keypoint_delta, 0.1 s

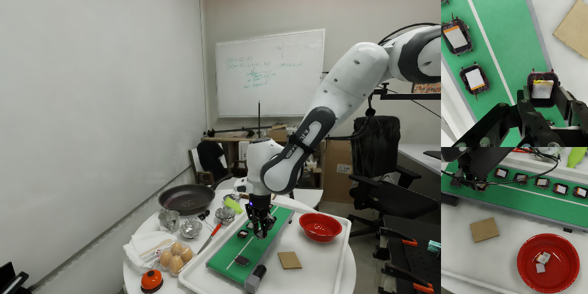R 121 493 690, 0 100 1, 56 1 -83, 35. Camera 604, -1 24 97, 100 4 0

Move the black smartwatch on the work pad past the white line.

R428519519514501465484500532
